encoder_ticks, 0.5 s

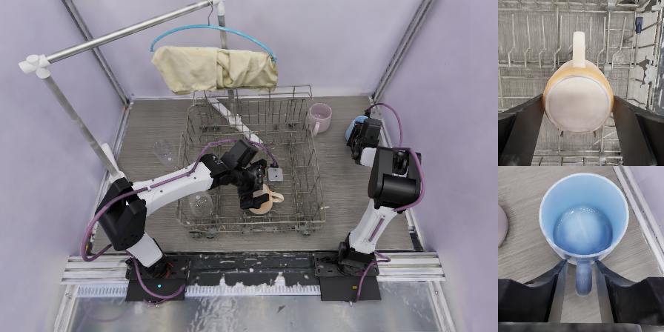R joints -14 108 54 22 6 3, 468 -435 59, 80 -31 -52, -36 -93 0, 37. L joints -51 93 68 -30 24 32, 211 -26 126, 1 -65 -76, -100 -2 0, 85. Camera -161 -8 953, 50 1 -87, -1 -100 -2
1888,3280,2667,2302,2119,2087,37,1473,3110,2817,1702,2326,2409,85

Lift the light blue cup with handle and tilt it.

1888,3280,2667,2304,2122,2088,0,1473,3110,2817,1702,2326,2410,44
